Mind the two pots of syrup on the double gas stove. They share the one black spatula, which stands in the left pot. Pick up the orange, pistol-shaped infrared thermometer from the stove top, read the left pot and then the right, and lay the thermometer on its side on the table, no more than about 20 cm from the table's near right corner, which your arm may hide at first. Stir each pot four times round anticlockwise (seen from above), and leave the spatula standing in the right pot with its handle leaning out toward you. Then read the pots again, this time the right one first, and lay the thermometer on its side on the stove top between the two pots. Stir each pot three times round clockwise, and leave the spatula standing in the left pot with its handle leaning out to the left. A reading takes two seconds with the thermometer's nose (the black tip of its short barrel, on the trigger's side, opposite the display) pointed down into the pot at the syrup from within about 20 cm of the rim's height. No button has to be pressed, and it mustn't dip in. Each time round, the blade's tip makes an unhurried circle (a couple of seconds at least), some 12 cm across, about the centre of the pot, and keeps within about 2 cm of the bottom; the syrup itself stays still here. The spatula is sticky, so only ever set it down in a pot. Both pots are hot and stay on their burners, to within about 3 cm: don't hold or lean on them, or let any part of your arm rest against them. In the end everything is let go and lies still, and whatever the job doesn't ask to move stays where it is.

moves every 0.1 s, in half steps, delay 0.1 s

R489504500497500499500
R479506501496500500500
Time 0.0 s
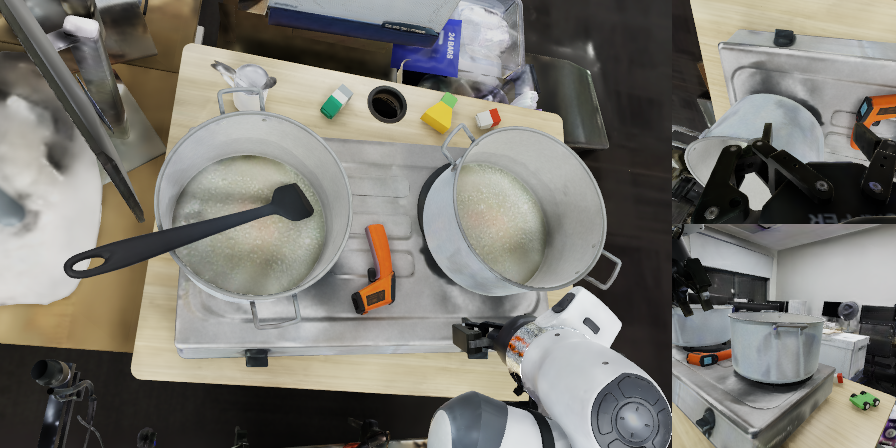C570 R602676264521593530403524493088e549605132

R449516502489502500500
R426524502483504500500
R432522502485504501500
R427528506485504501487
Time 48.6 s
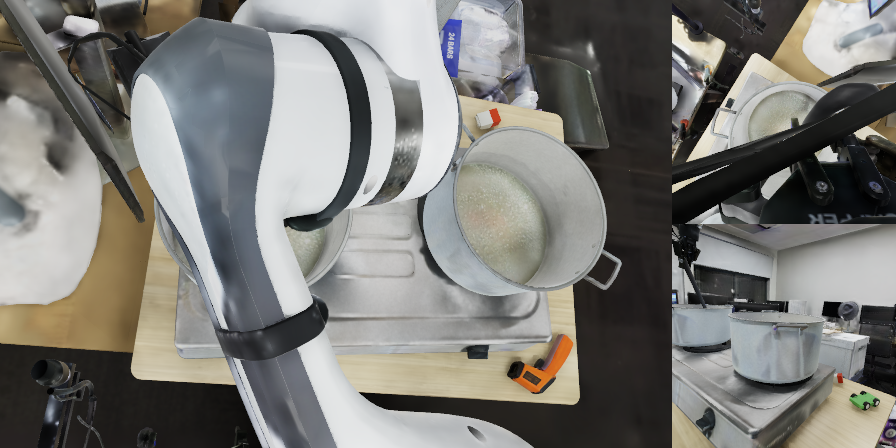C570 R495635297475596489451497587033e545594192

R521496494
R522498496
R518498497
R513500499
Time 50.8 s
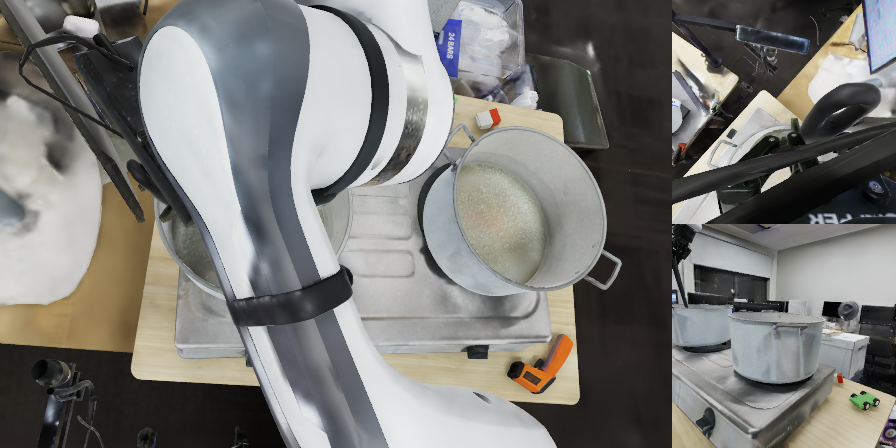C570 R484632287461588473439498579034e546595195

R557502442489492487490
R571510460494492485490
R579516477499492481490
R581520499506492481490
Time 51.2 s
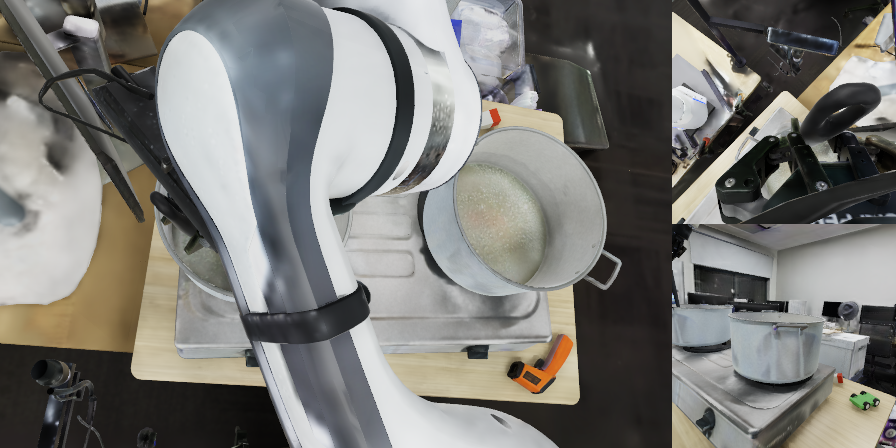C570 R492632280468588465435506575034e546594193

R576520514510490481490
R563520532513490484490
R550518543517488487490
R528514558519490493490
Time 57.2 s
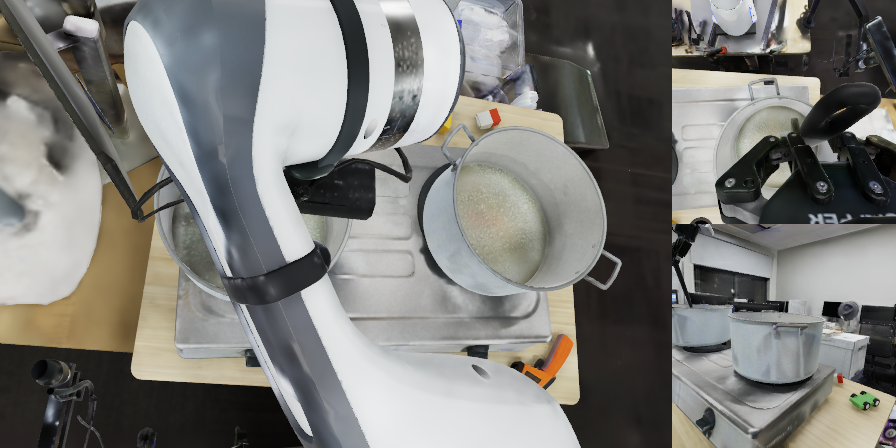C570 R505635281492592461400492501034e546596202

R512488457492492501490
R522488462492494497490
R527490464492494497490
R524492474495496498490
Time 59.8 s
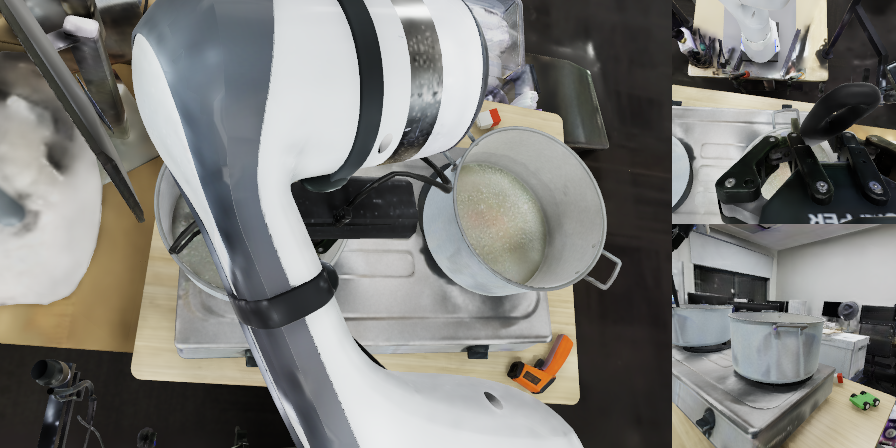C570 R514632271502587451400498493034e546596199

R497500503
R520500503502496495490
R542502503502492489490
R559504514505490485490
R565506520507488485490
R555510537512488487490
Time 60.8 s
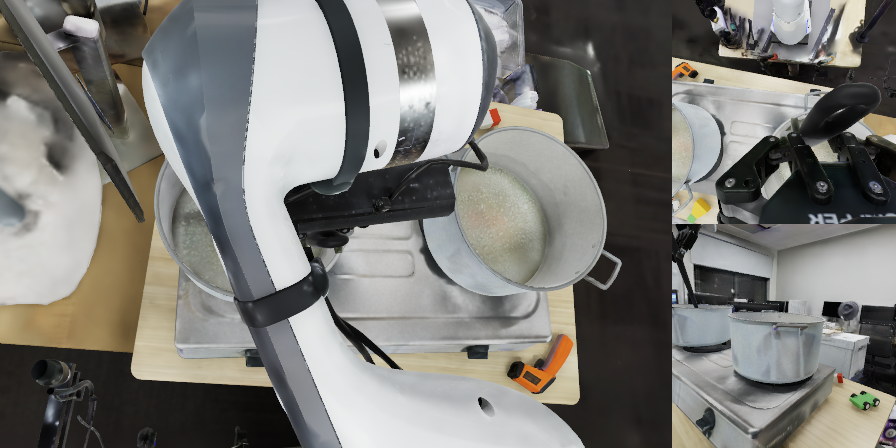C570 R526633279515591462402509483034e546596199

R465520565515486511490
R449518551510488515490
R439514538505488519490
R434506517500490522490
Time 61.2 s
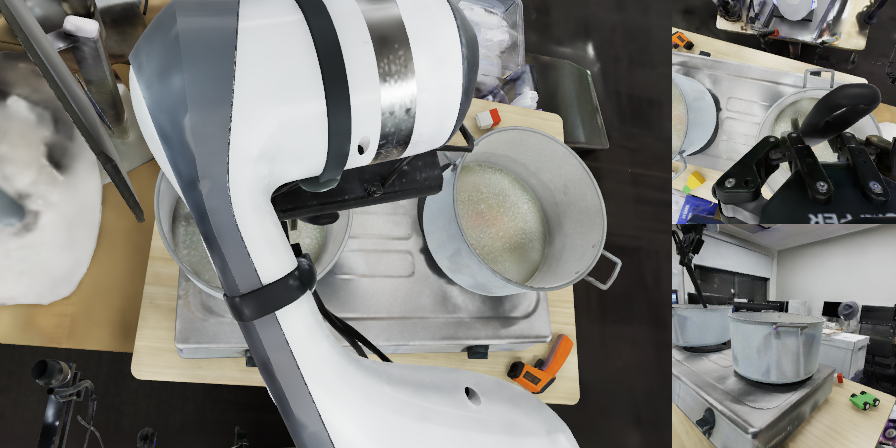C570 R523636287514594470403507477034e546596200

R432498502496490523490
R456476485497492520490
R478458476498494518490
R513428465503496514490
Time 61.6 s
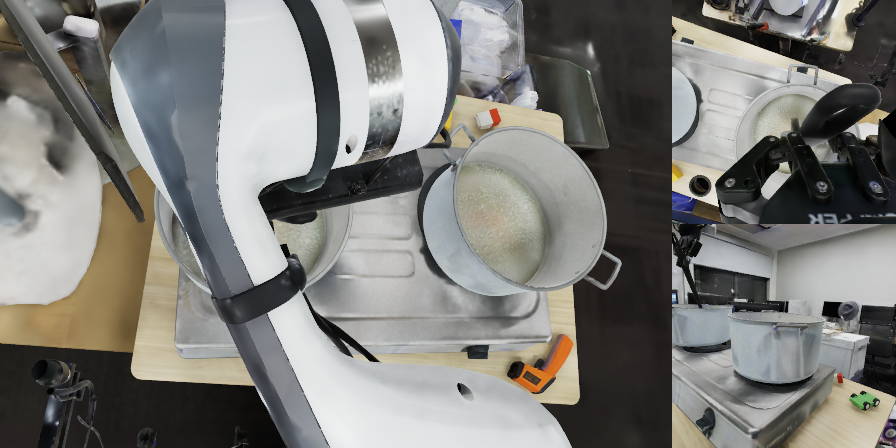C570 R516636286508595470404499472034e546596199

R542404454505498509490
R565388446507500508490
R574382442509500507490
R577384443508500505490
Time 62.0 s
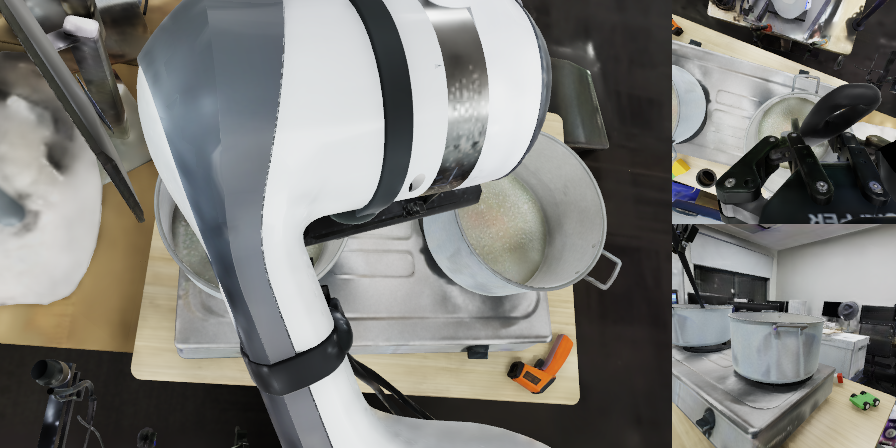C570 R523623281507597475405499470034e546594194

R576388446508500505490
R578396451508502505490
R582402456508502503490
R583424466506506504490
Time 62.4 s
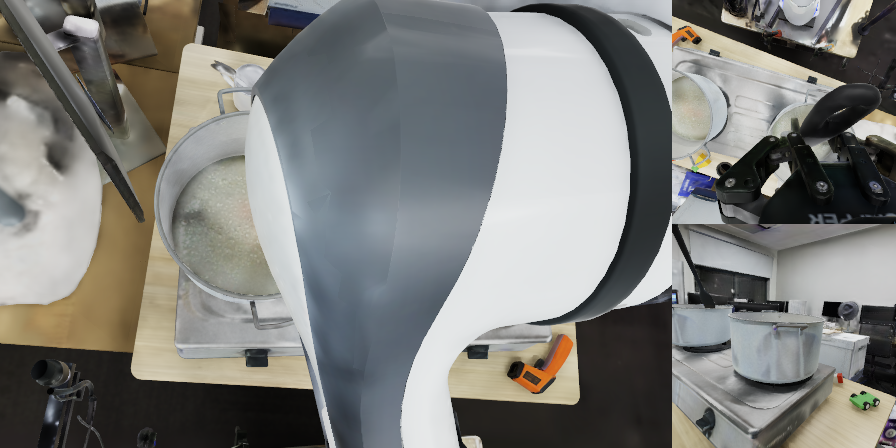C570 R536606272506598481404500471034e547593187

R586442474505510502490
R575462482503510501490
R578480486498514501490
R581490489498516501490
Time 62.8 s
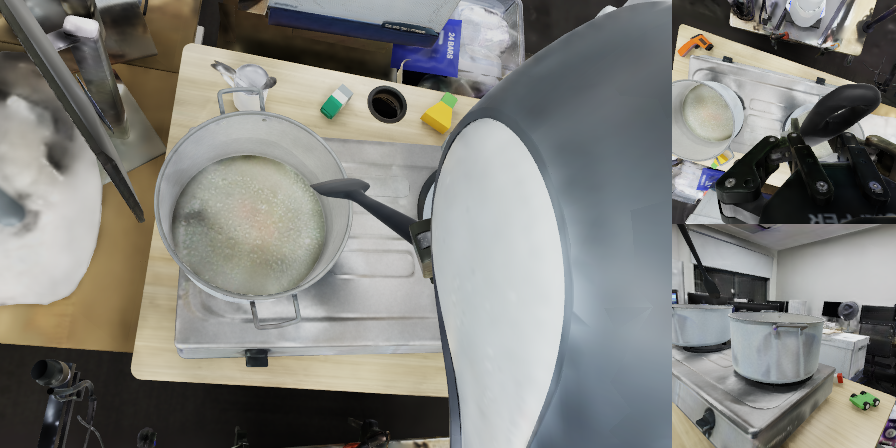C570 R549597267504599486403501476034e548593184

R579496489496518501490
R586498489496520501490
R588500488496520501490
R583502488496520501490
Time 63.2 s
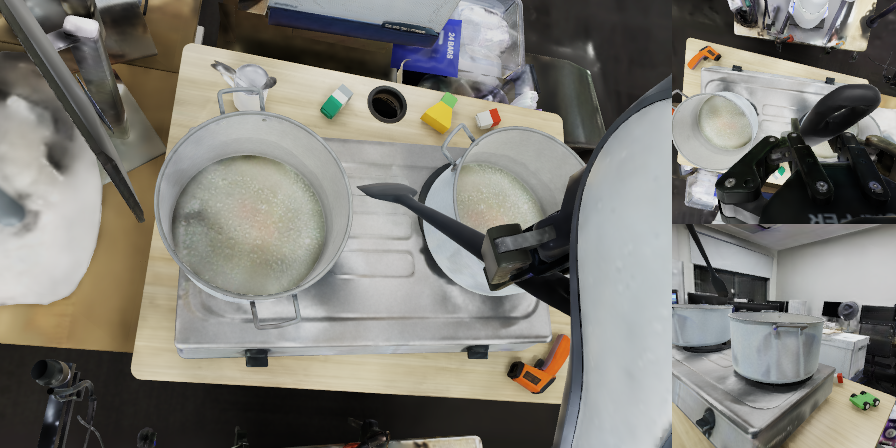C570 R562596266502599486401500485034e550592184

R586504489496520501490
R586506491496522501490
R590506494498522501490
R592510500496522500490
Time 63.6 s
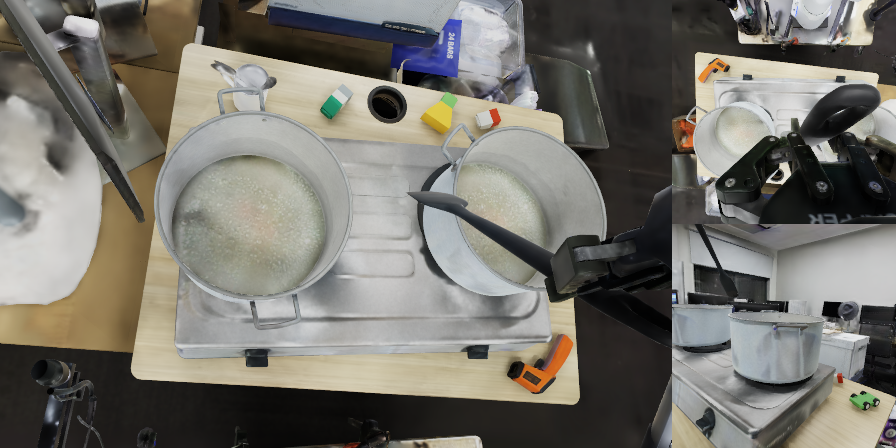C570 R576596263501599486400500496034e552592184

R594512505496520500490
R595514513496520500490
R569510519498514501490
R568516528497510499490
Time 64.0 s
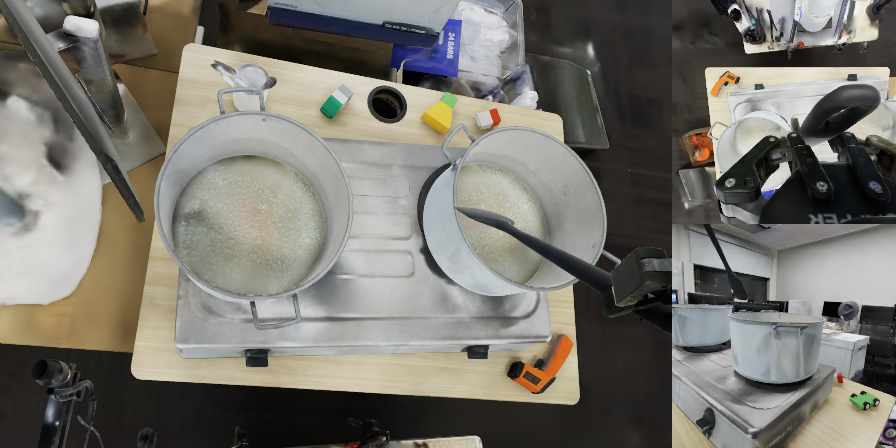C570 R589598260499599484400500507034e555593185

R573522534495506498490
R577526535493506498490
R580540542490502497490
R582550548488498496490
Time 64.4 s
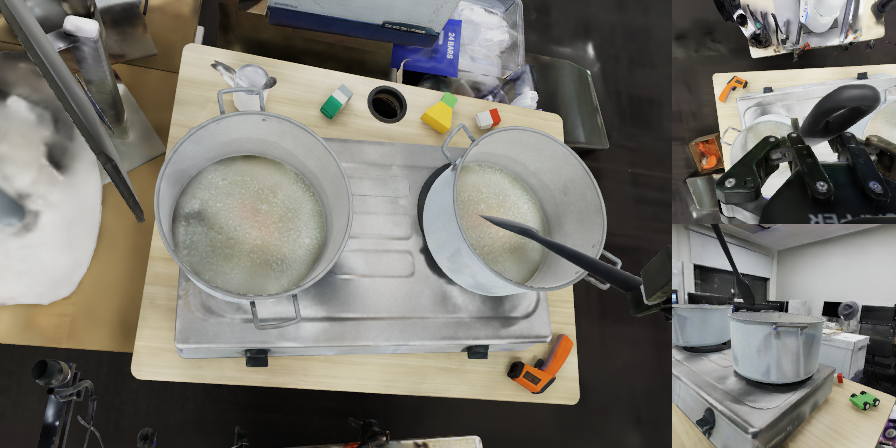C570 R599601261498598481401501511034e558593189

R575554551486494497490
R571558552484492497490
R570562550484492497490
R568560551486492497490
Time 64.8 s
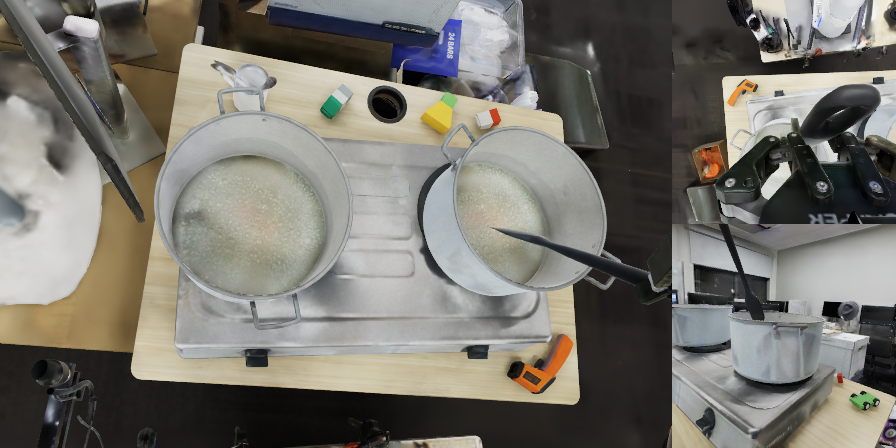C570 R610609265500596474400503509034e562595195

R568562549486490497490
R568564549485490495490
R565564548485492495490
R564568551485492495490
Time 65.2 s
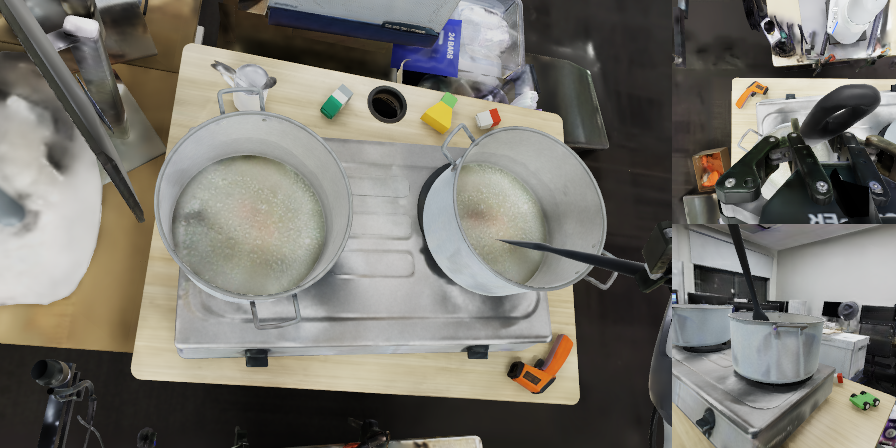C570 R619618269503594466400505504034e565597202

R563570553487492494490
R558562551490492495490
R552558559494492496490
R549554567500492496490
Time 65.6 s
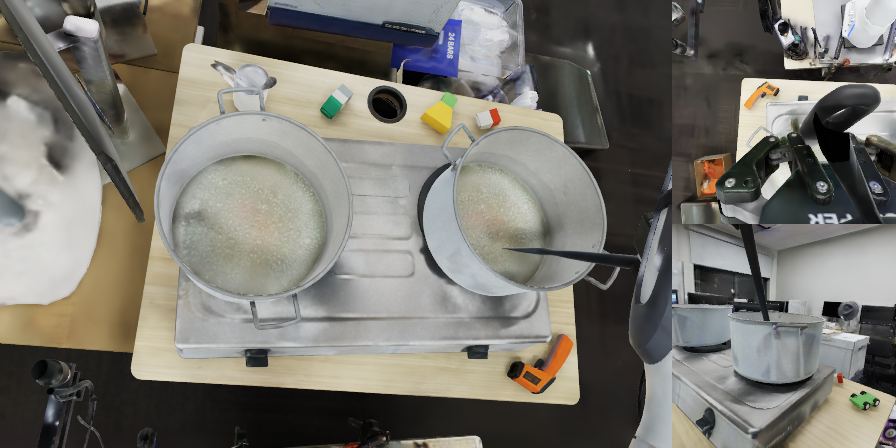C570 R628628274507591460400507499034e568600208

R536542578507494497490
R522534586514496497490
R498524586516496503490
R476520588518496508490
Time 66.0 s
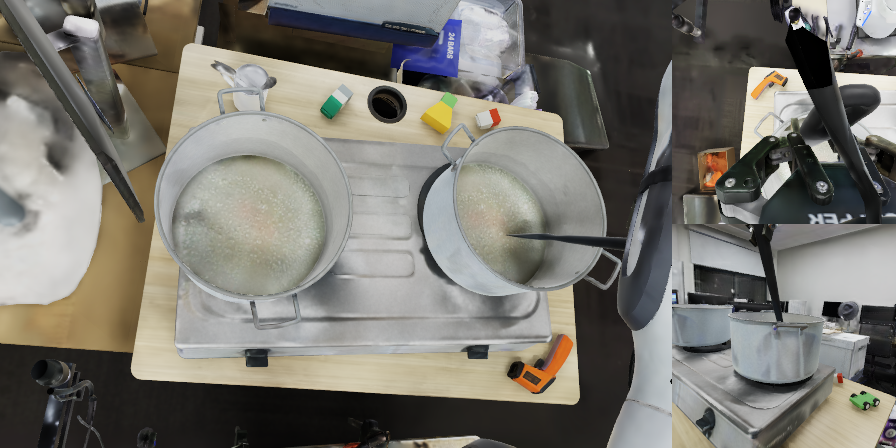C570 R633634282510592462401510496034e571603212

R452516578516498515490
R438516568515500518490
R430512546510502520490
R424508526504502522490
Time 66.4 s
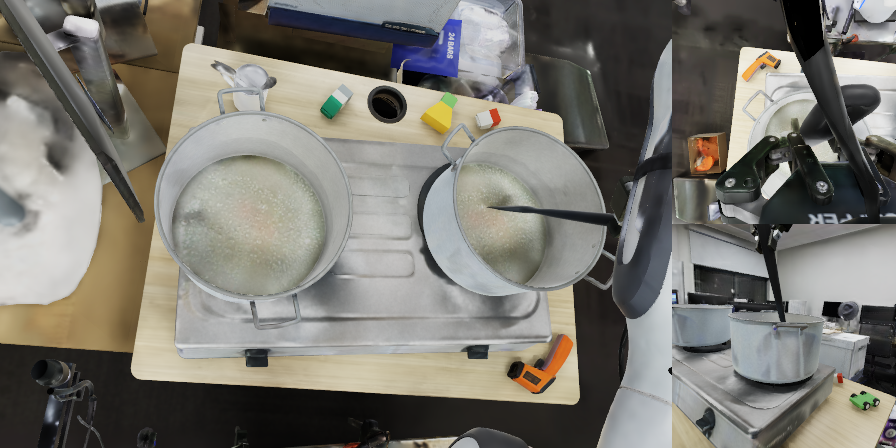C570 R627636290506595469400504493034e571604214

R427502500497502520490
R427496476491504521490
R441490456485504516490
R453486443482502513490
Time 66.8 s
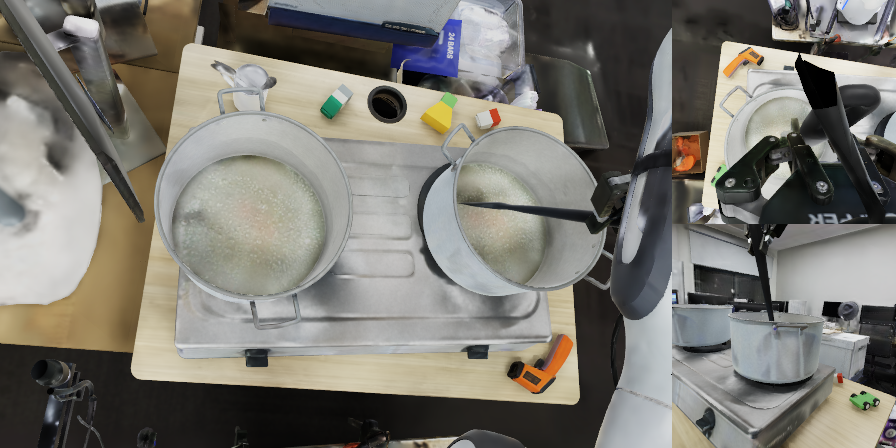C570 R620636289499594467400496492034e570604214

R474486437481502507490
R492488434480500503490
R520490439481498494490
R536492443481498490490
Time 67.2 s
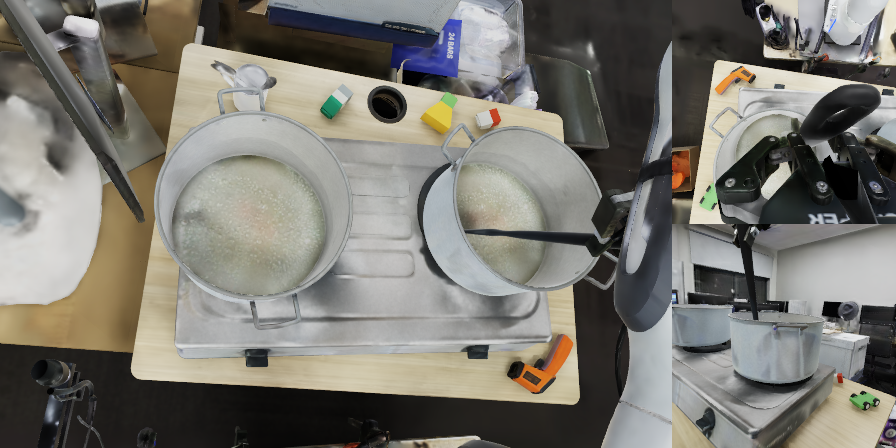C570 R617633281497591460401493492034e570602212

R552498461486498486490
R557502474490498485490
R559508499496498484490
R562512522503498484490
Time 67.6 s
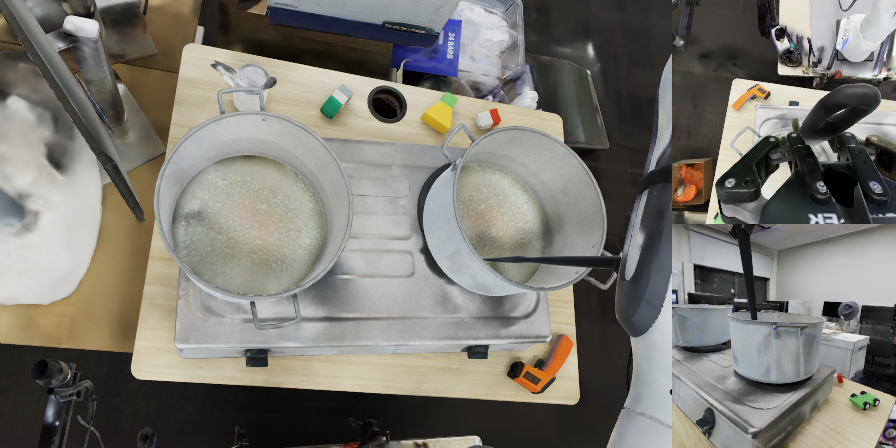C570 R625631275504589454400500492034e569602211

R554518546510498486490
R547524563515498488490
R531528576517496494490
R518528583518498497490
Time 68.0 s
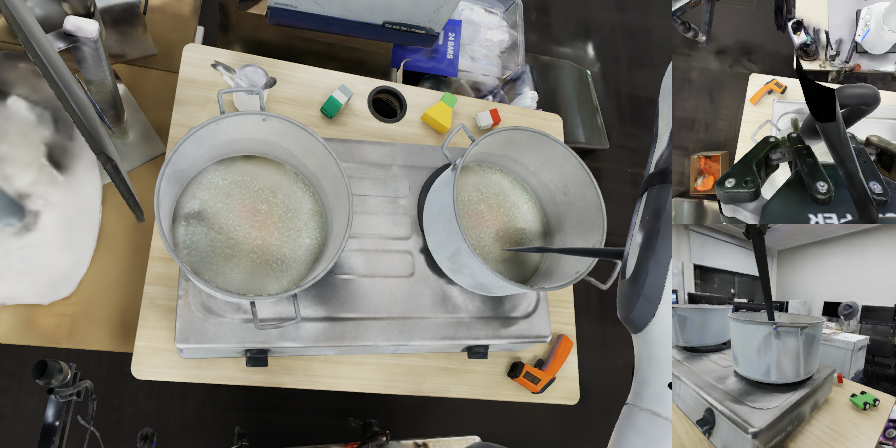C570 R633632279511590458401508490034e570602212

R494528586519498504490
R473526587521500509490
R450522577518500514490
R437518565515502518490
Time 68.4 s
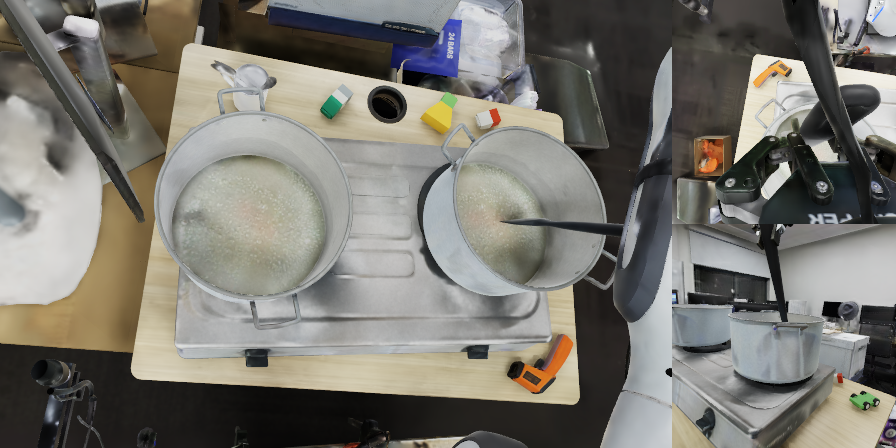C570 R633635287512593466401508487034e571603213

R430512541510502520490
R427508523504504522490
R444506510500504517490
R450500493495504515490
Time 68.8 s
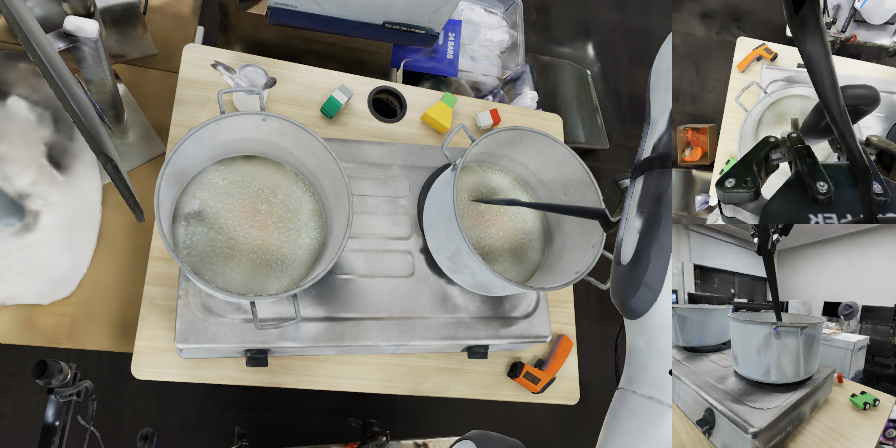C570 R625636291505595470401500486034e571604214

R455498483492504514490
R455496478492504514490
R463496486494504513490
R469496486495502510490
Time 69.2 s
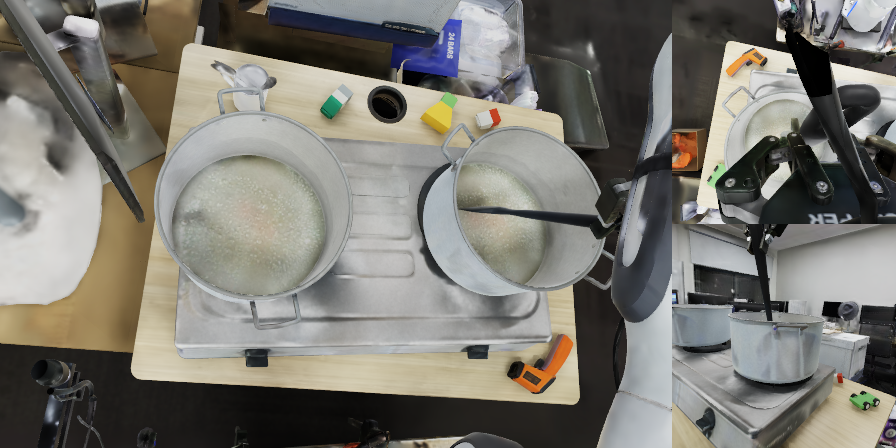C570 R621636288500594467401496486034e570603213

R475498486495502508490
R479498484492502507490
R481498484492502507490
R483498483492500507490
